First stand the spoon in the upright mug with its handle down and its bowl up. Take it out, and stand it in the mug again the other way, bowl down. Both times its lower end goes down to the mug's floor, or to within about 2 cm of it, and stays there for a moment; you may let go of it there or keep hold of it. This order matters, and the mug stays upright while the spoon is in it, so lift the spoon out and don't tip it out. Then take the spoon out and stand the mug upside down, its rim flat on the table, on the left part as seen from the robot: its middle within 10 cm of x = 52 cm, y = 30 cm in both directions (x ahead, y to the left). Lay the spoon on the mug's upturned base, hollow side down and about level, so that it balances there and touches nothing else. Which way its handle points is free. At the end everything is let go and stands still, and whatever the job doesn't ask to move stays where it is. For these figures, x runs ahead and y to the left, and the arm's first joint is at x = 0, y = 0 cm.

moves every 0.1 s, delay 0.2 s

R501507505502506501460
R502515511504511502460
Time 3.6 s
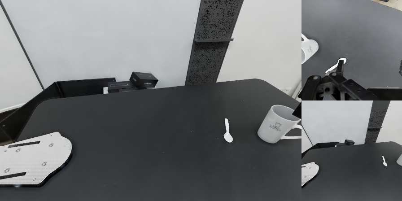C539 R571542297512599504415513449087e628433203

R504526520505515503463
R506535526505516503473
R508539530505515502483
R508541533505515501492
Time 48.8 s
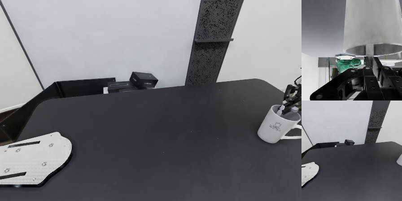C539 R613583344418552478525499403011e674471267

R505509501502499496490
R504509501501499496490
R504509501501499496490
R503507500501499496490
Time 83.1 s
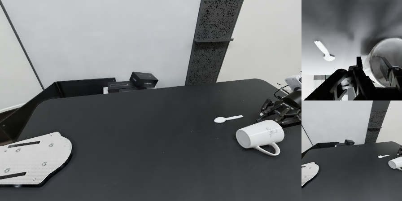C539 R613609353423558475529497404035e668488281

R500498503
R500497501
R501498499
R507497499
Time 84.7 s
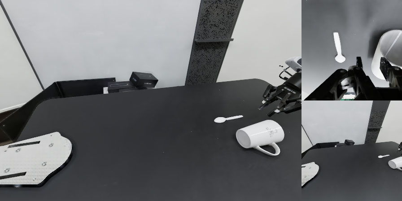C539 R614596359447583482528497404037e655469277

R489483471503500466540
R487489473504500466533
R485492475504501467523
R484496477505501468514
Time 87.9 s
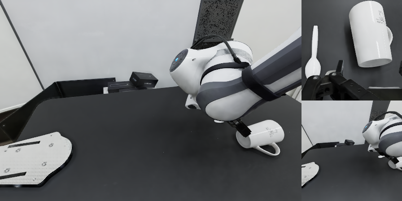C539 R584600340573569502516486402089e591471272

hold
R500500496500498500500
R500499493500496500500
R500499490500495500500
R501499489500496500500
R502499488500495501500
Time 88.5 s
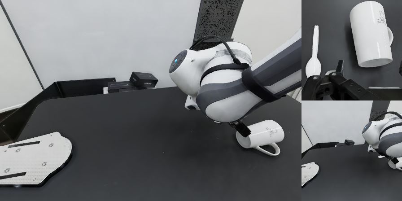C539 R584600340574568504518486403089e590471271

R504499488500494502500
R504498488500494503500
R503497490500496503500
R502496491500497504500
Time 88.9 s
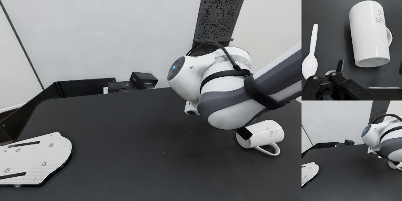C539 R584601338575566507522485404089e590471271

R501496493500498504500
R501496494500498504500
R501497495500498504500
R500497495500498504500
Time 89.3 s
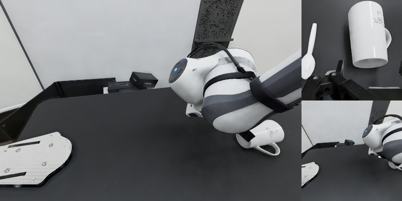C539 R584601337574567508523485404089e590469270

R501497495500499503500
R503498496
R503499498
R502501499
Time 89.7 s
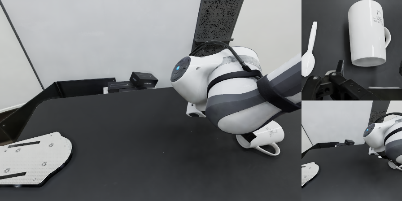C539 R584600336573568509525486404089e591468269

hold
R499502501
R498502501
R498501501
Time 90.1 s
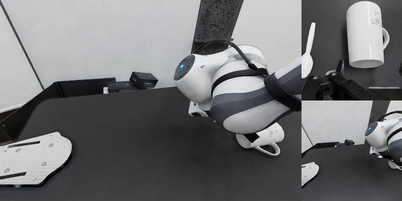C539 R585600336572569509525486404089e592466268

R498501501
R498501501
R499501501
R499501502
R500501502
R500501502
R499501502
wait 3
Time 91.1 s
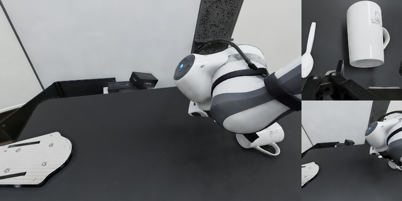C539 R585600336572569509525486404089e592467269

hold
hold
hold
hold
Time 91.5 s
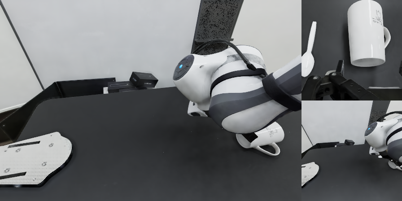C539 R584601336572569509525486404089e591467269

R501499499
R501498499
R509506500
R517514501
R517514501
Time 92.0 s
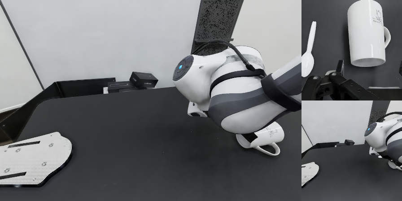C539 R585601336572569509525486404089e592468269

R519518501
R518519501
R516519501
R512515500
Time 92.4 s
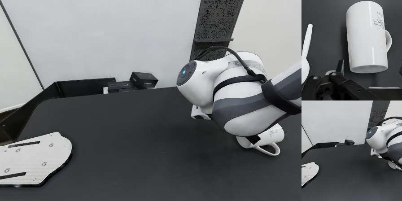C539 R590605337574567507524485404089e592470271

R511513500
R509511500
R509510500501499502500
R509510500
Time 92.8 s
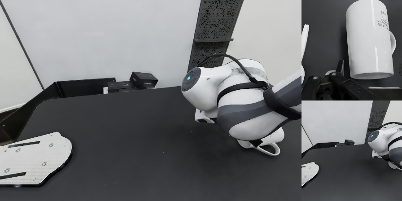C539 R594608338574567507524485404089e593471273

R509510500501499503500
R507509500501499503500
R507508499501499503500
R506507499
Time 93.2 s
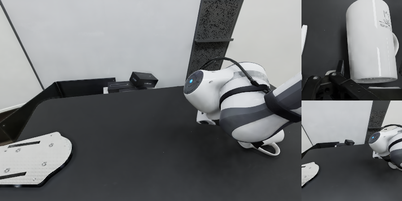C539 R595610338574567507524484404089e593472273

R505506499
R504505499
R503504499
R502504499
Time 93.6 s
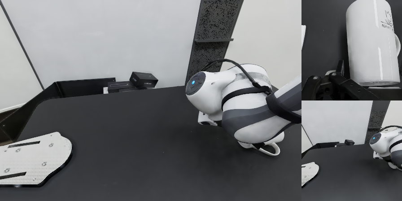C539 R596611338574567507524485404089e593472274

R502502498
R501500498
R500498499
R500496499
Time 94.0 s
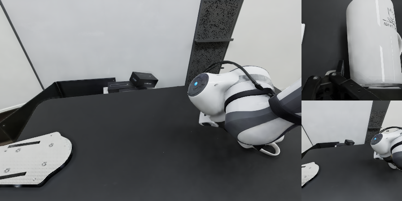C539 R597613338572569508524485404089e593472274

R499495500
R499495500
R499496500
R500498499
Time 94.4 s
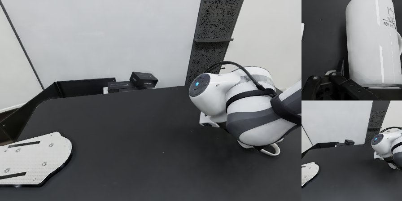C539 R597612338572569508525486404089e593472274

hold
hold
hold
hold
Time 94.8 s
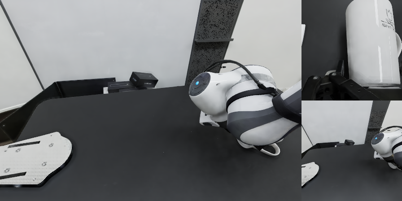C539 R597612338572569509525486404089e593471273

hold
R500500500500500500460
R500500500500500500460
R500500500500500500460
R500500500500500500460
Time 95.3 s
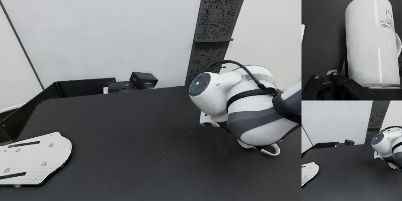C539 R597612338572569509525486404076e593471273

R500500500500500500460
R500500500500500500460
R500500500500500500460
hold
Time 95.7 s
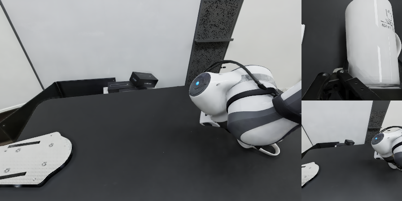C539 R597612338572569509525486404072e593471273

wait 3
R500490500
R500480500
R497475500498499506490
R495471500495499513490
R489462498492498520490
R485454496489498524490
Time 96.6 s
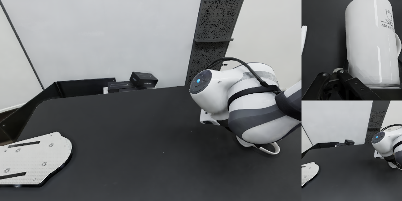C539 R595608339567573509527487405072e597466271

R479449495489498525490
R473447494489498526490
R466451493489497526490
R462456492489496526490
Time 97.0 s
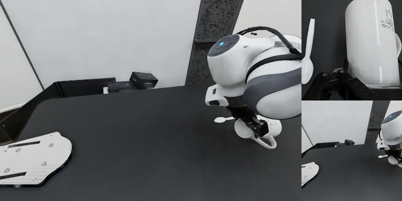C539 R590598339550587503530485406072e605458267

R459462493489496526490
R457466495490496526490
R454470497490496527490
R453472498491496527490
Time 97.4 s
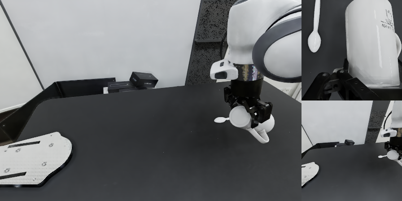C539 R578587337527596494536484408072e612451262

R465479501493497520490
R463480503494497520490
R457481504493496522490
R463484505494497518490
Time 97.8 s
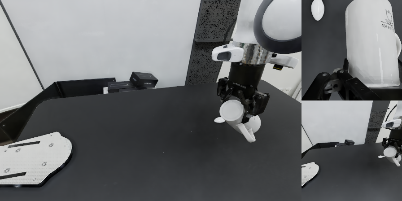C539 R566582335504599485542485410072e616449261

R458485507494497520490
R452488507493497523490
R459491507493497519490
R455495509493497521490
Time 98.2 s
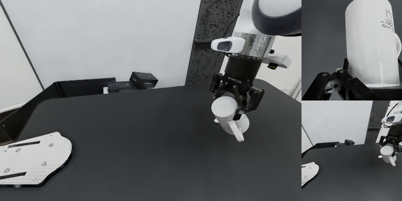C539 R557579333490598480545487412072e617449262

R451498510492497524490
R457497510493498521490
R456502511493498522490
R456504511493498522490
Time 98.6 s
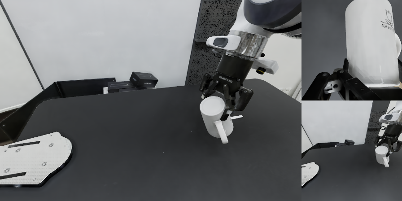C539 R547579332475593474549489414072e619452266

R458503511494498521490
R462506512495499521490
R467506513495499520490
R471505513496499518490
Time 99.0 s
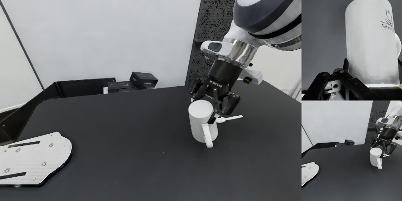C539 R539583332463587468552491415072e621458273

R474503514496500517490
R476500514497500515490
R477497513497500514490
R479496513497500516490
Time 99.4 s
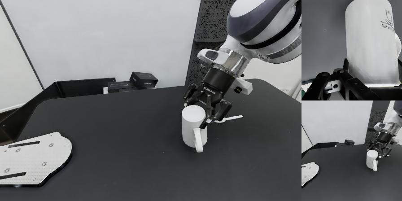C539 R535588332454581463554492416072e623465278

R480495512496500519490
R482496512495500521490
R485495512495500518490
R487492512496500515490
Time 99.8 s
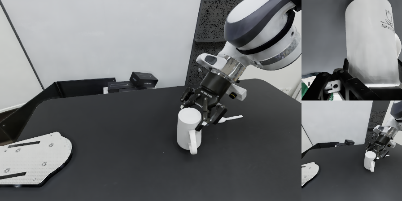C539 R532590332447576461555495416072e625469282

R487488511497500512490
R486484509498500510490
R487482508498499509490
R488482508499499508490
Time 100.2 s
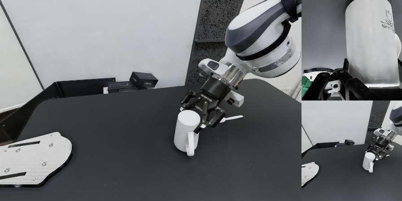C539 R532592333442571460555497416072e628473284

R491485508499500506490
R496492506499500504490
R499498502
hold
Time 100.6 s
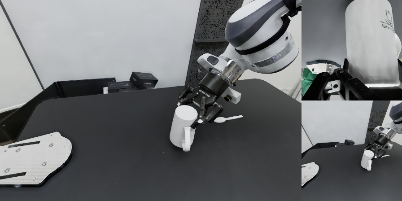C539 R529588335439568459555499416072e628473285

R499502498
R499501498
hold
hold
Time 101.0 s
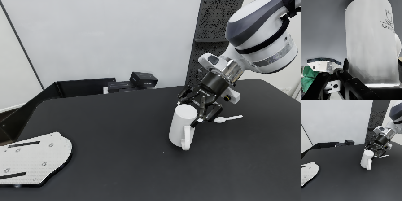C539 R529588335438567458555499417072e629474285

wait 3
R501504500500500500490
R501509500
R500513500499500501490
R500517500498500502490
R500518501
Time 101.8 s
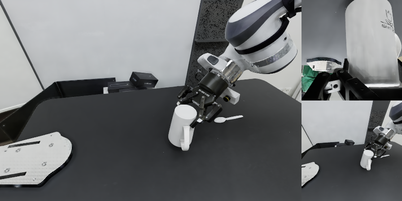C539 R529589334438566458555499417072e629475286

R501517502
R501514503
R500510503
R500508503
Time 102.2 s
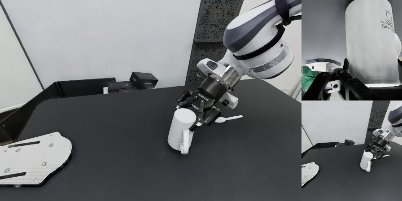C539 R529593334437564457555498417072e629478287

R500506503
R500506502
R501506502
R501506501501500500517
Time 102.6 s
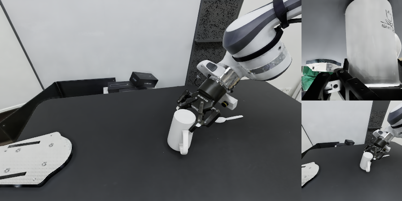C539 R528593334436564457555499416072e630479288

R501506501501500499517
R500505501501500499517
R500504501501500499510
R500505500
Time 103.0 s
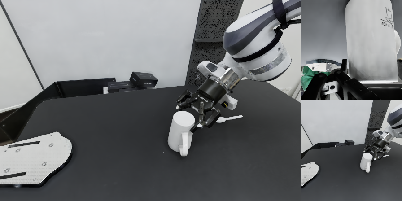C539 R528593335436564457555499417088e629479288

R501505499
R501505500
R501504500
R501503501
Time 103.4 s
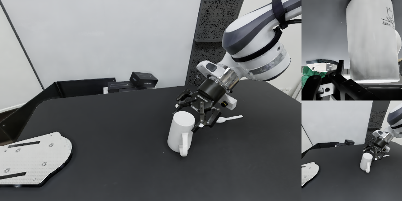C539 R528594334437564457555499417088e629479288

hold
hold
R505495503
R510490506
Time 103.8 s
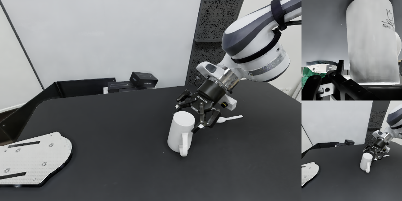C539 R529594335437565458555499416088e629479288

R519480512
R528472515
R537462517
R543456518
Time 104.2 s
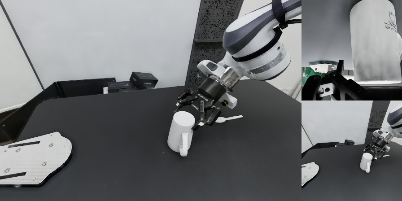C539 R530592338436565459554500416088e630478287

R541466514501500493500
R537478509504502487500
R538493507505504481500
R540502507506505478500
